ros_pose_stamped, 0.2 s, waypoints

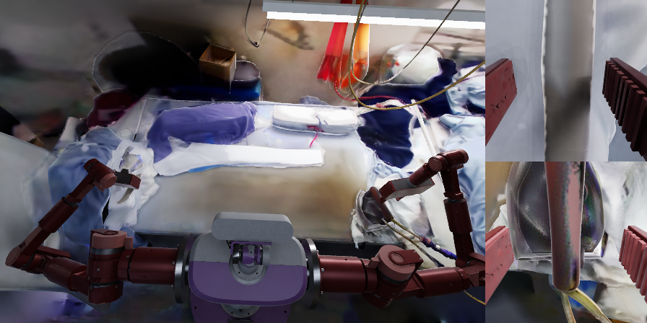R 332 -594 160, -1 0 -100, 22 -98 0, 62. L 372 527 81, 20 -4 -98, -13 -99 1, 50. Camera -99 28 1179, 49 0 -87, 4 -100 3
right_pose: {position: {x: 0.3324, y: -0.5937, z: 0.1604}, orientation: {x: -0.994, y: -0.109, z: 0.006, w: 0.000}}
right_gripper: {position: 0.0619}
left_pose: {position: {x: 0.3719, y: 0.5270, z: 0.0813}, orientation: {x: 0.993, y: -0.065, z: 0.100, w: 0.011}}
left_gripper: {position: 0.0497}

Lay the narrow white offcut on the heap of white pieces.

right_pose: {position: {x: 0.3325, y: -0.5938, z: 0.1605}, orientation: {x: -0.994, y: -0.109, z: 0.006, w: 0.000}}
right_gripper: {position: 0.0620}
left_pose: {position: {x: 0.3718, y: 0.5271, z: 0.0993}, orientation: {x: 0.993, y: -0.065, z: 0.100, w: 0.011}}
left_gripper: {position: 0.0698}
